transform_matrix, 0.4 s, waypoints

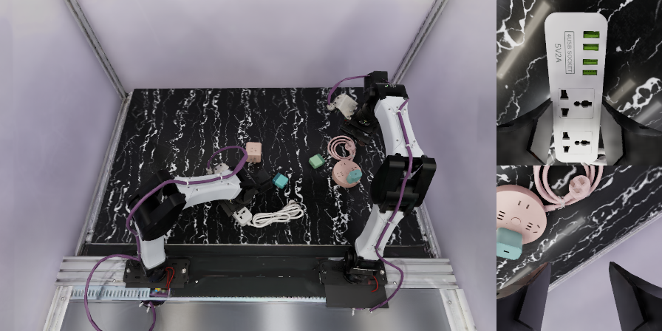R 411 -369 169, 29 -2 -96, 81 -52 26, 65. L 216 69 28, 35 30 -89, 65 -76 0, 49. Camera -161 1 955, 50 2 -87, 1 -100 -2
right matrix: 0.503 0.814 0.290 0.411 0.854 -0.520 -0.022 -0.369 0.133 0.259 -0.957 0.169; gripper: 0.065
left matrix: 0.675 0.650 0.350 0.216 0.574 -0.760 0.305 0.069 0.464 -0.005 -0.886 0.028; gripper: 0.049

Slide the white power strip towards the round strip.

right matrix: 0.503 0.815 0.289 0.411 0.854 -0.520 -0.022 -0.369 0.133 0.257 -0.957 0.168; gripper: 0.066
left matrix: 0.675 0.650 0.349 0.216 0.573 -0.760 0.306 0.070 0.464 -0.007 -0.886 0.028; gripper: 0.069
